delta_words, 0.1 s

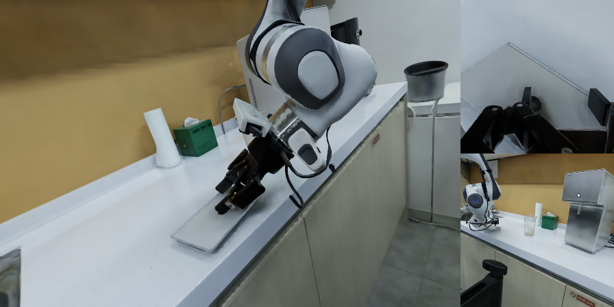R -80 220 401, -84 54 3, -3 -10 99, 62. Camera 254, -8 31 95, 97 26 0

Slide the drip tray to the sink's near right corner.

R left 47 down 38 near 36 tipnear 1 ccw 6 tipright 4
